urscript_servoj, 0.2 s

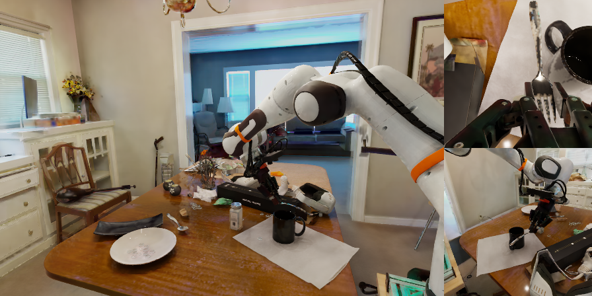R joints -18 43 -18 -81 -4 93 -29, 455 -366 118, -58 5 -81, 9 100 0, 27. Camera 210 561 519, 46 -87 -19, -88 -47 -1
servoj([-0.3224, 0.7485, -0.3183, -1.4106, -0.0652, 1.6255, -0.5130])
rq_move(176)

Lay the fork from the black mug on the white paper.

servoj([-0.3346, 0.9460, -0.3055, -1.2266, -0.0933, 1.5671, -0.5407])
rq_move(255)
